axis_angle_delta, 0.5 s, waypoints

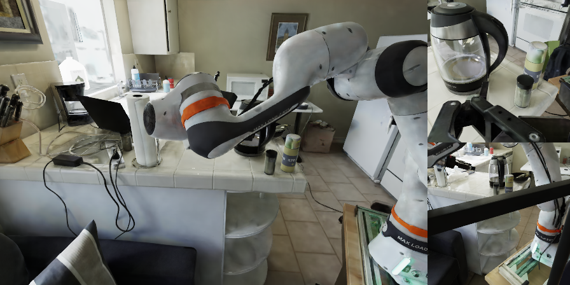R 523 78 790, -28 -90 -34, -95 30 0, 86. Camera 294 680 1045, 45 -79 -42, -87 -50 1

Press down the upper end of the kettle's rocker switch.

done
